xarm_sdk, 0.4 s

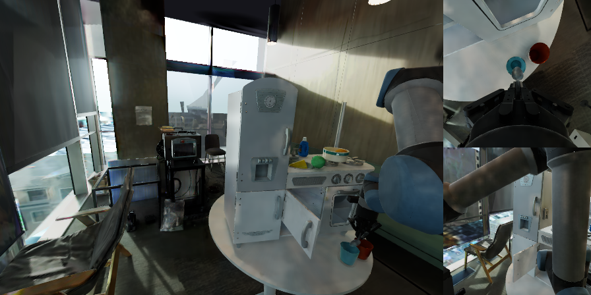R 381 -388 195, 2 -3 -100, -57 -82 1, 8. Camera 49 492 754, 88 -41 -23, -41 -91 3
arm.set_servo_cartesian([381.4, -387.7, 194.8, 179.4, -2.1, -34.7])
arm.set_gripper_position(83)

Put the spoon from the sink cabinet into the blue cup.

arm.set_servo_cartesian([394.3, -393.3, 124.3, 179.6, -2.0, -34.7])
arm.set_gripper_position(0)
